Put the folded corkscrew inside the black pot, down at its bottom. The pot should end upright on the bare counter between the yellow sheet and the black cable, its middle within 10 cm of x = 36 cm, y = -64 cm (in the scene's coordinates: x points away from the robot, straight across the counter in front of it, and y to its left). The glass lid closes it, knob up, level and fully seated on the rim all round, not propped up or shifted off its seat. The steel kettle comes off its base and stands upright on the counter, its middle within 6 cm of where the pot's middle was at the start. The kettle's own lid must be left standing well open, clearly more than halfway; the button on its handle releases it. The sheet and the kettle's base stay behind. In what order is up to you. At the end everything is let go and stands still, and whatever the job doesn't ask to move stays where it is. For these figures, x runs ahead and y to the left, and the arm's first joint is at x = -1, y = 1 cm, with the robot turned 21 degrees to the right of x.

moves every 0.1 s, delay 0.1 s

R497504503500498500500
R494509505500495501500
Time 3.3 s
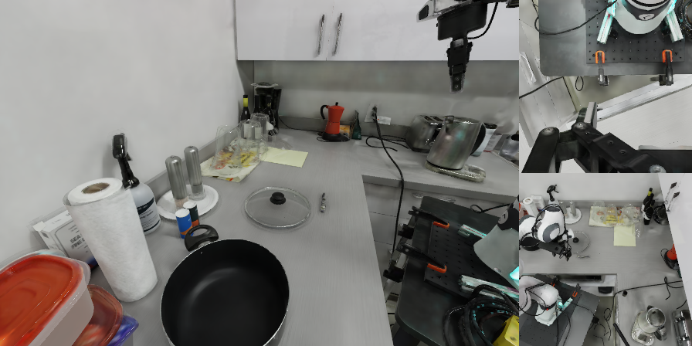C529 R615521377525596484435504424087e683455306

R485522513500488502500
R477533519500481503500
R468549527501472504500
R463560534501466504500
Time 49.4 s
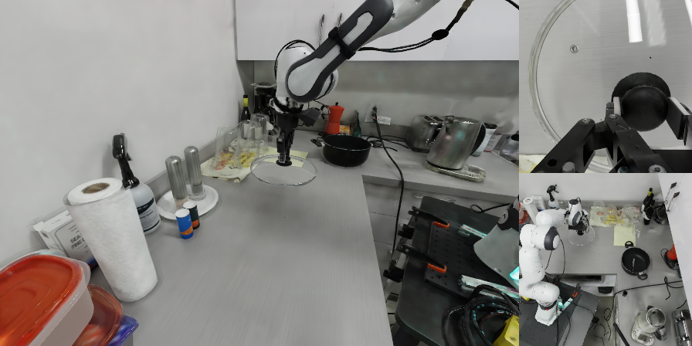C529 R526582427499600501459501409045e609460363

R576479554
R572480552
R568478552
R565477553
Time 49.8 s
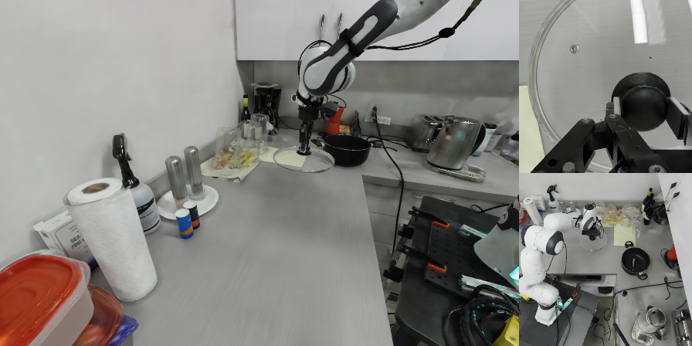C529 R548582448500600501459501409045e616459369

R563477554
R561477557
R560479559
R559480561
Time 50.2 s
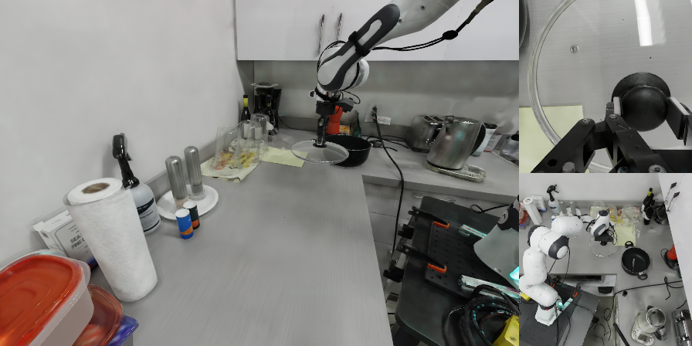C529 R569581466500600501459501409045e621460375

R558481563
R557481564
R557481565
R557481566
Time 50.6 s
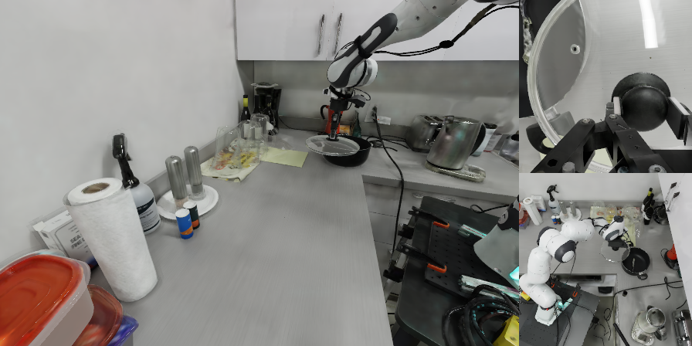C529 R588581486500600501459501409045e625465384

R556483566
R555486566
R547489560
R540491554
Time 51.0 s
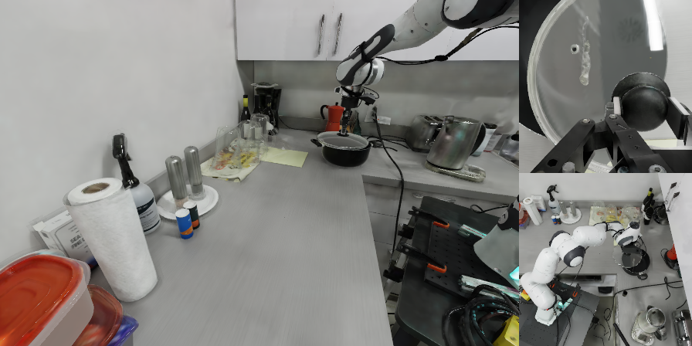C529 R607583505500600501458500409045e629474394

R526489540
R515486529
R504481517
R498477509
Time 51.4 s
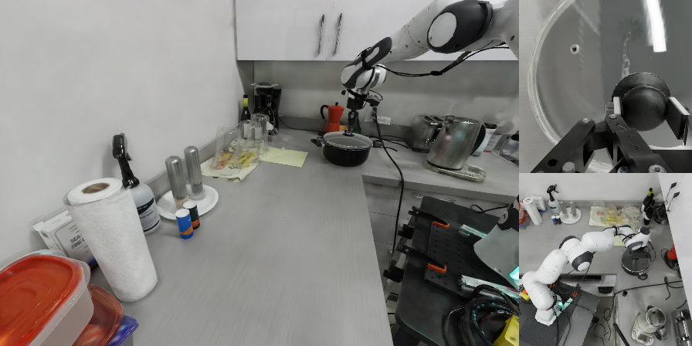C529 R618587516500600500459500409045e632484403

R495474504
R496473501
R497473499
R498477498
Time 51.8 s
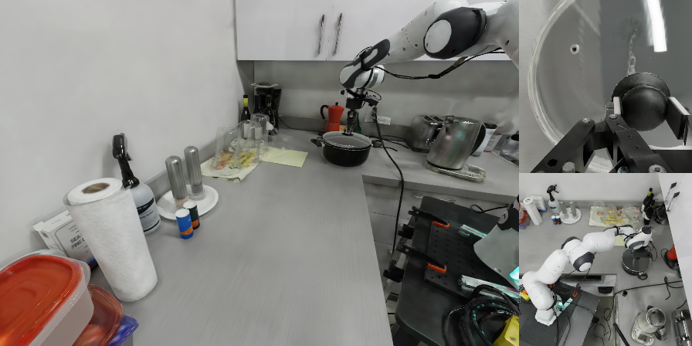C529 R617586519500600500459500409045e632487404

R500483496
R501490495
R502496495
R502501496
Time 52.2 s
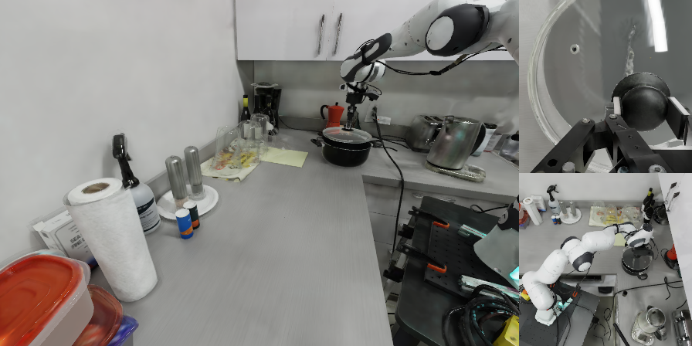C529 R617580519500600500459500409045e632485403

R501503497
R501503497
R500502498
hold
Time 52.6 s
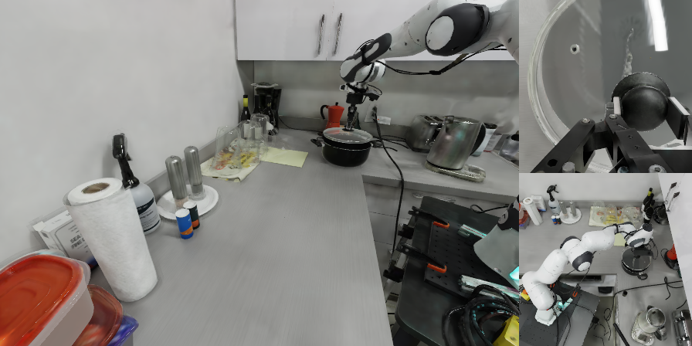C529 R617581518500600499459500409045e632485403

hold
R500498502
R500499502
R500500502
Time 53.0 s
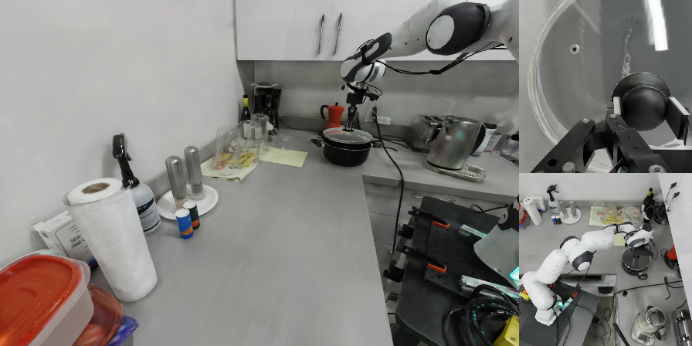C529 R617581517500600499459499409045e632485403

R500501502
hold
hold
hold
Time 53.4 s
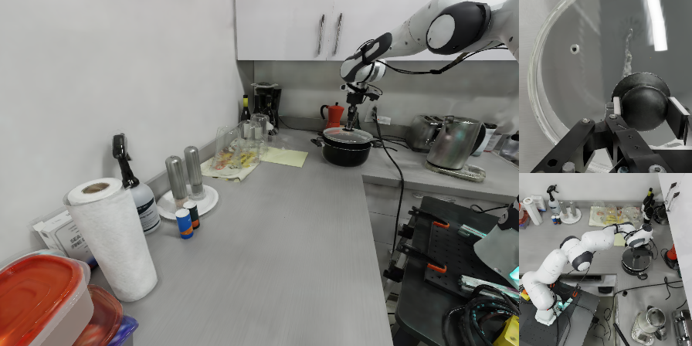C529 R617581518500600500458500409045e632484403

hold
R501505501
R502509501
R504515501
R505519501
R505519502
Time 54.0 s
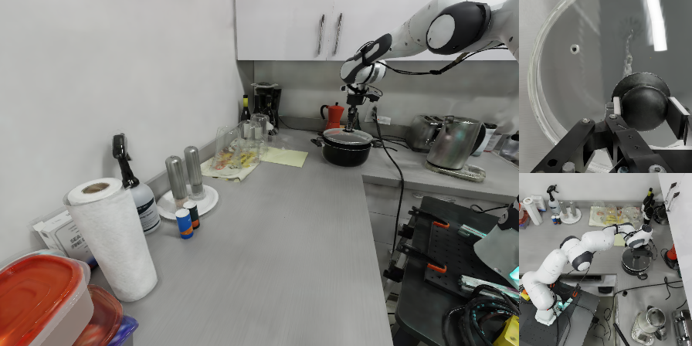C529 R618582517500600500458500409045e632484403

R504516503
R503513504
R502511505
R502510505
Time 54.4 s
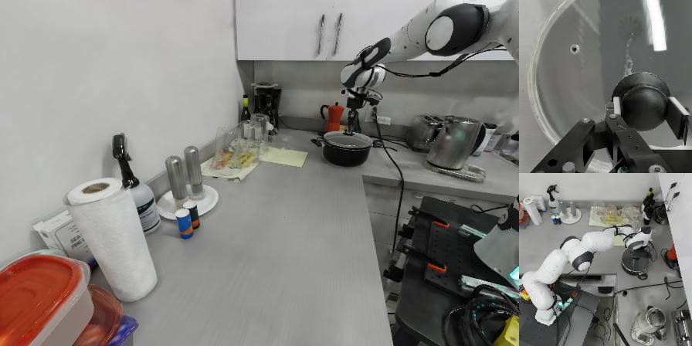C529 R618586517501600500458500409045e632485403

R502510505
R502511505
R501511505
R501511505
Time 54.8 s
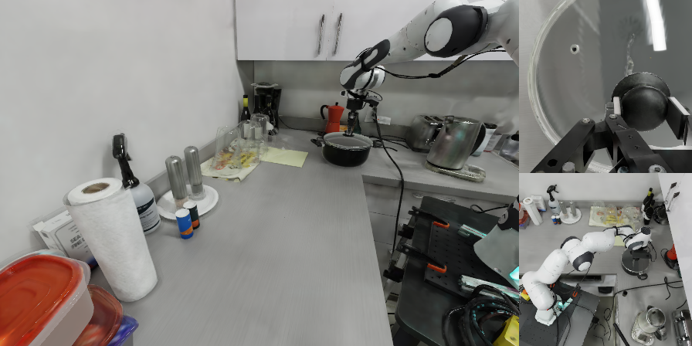C529 R618588517501600500458500409045e632486403

R501511504
R501509504
R501507504
R501507504
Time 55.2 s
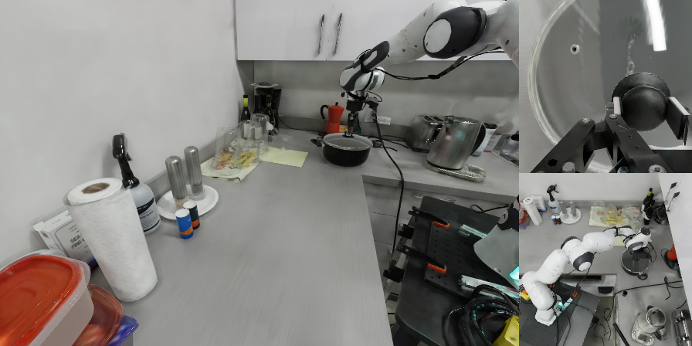C529 R619589517501600500458500409045e632486404

R501507504
R501507504
R500507504
R500506504
R500506504
R500505503
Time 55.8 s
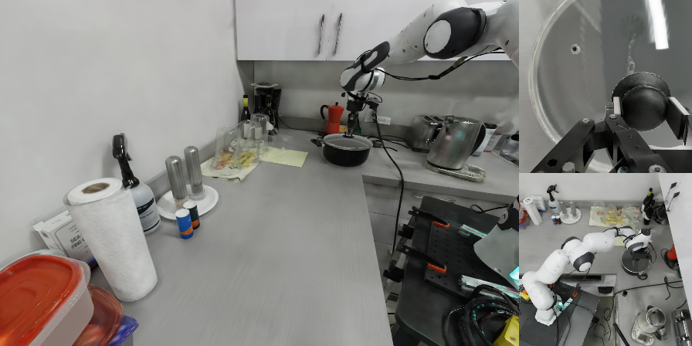C529 R619590517500600500458500409045e632487404

R500504502
R499502499
R499501498
R499501498
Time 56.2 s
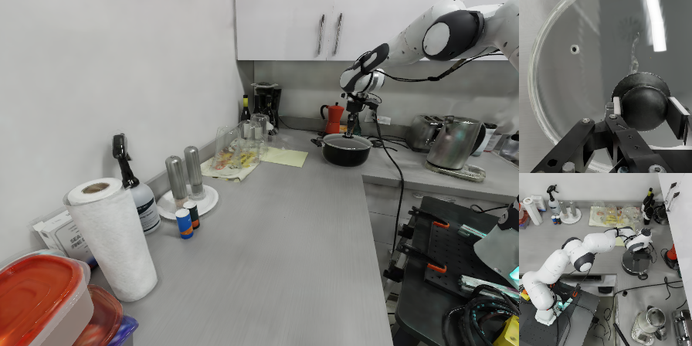C529 R619590519500600501458501409045e632488405

R499501498
R499501498
R499501498
R499501498
R499501498
R499501498
R499501498
R500501499499500500530
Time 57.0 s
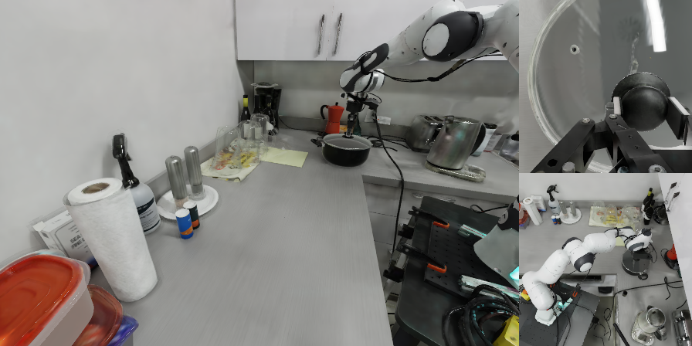C529 R619590519500600501459501409045e632488405

R501500500499500500530
R501500500499500500530
R502498502500500500523
R503489502501500500514
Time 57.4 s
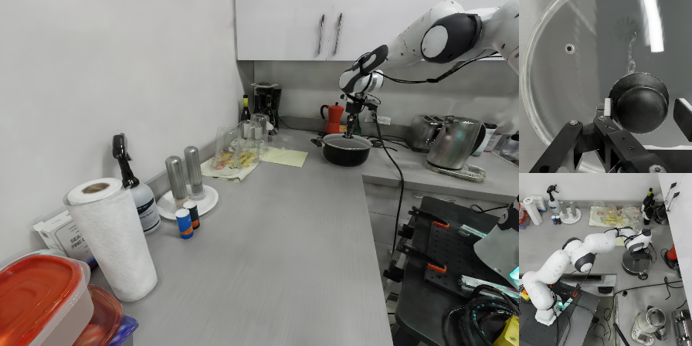C529 R618592518500600499459499409065e632489405

R503480502501501500506
R504465500501500500500
R505453497
R514436488501497500512
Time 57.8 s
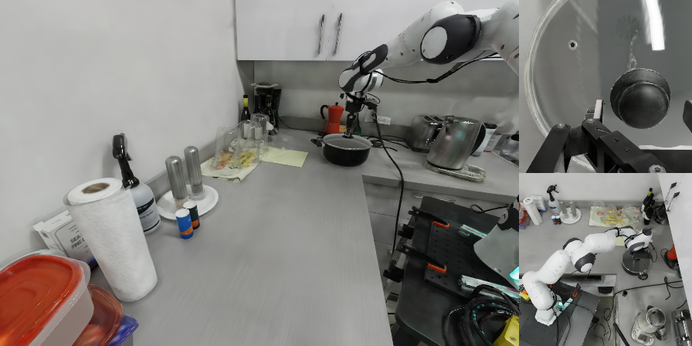C529 R618590519500600499460499408075e633489405

R523424480502495500512
R545426470502493500510
R564434460502492500500
R580449454501492499500
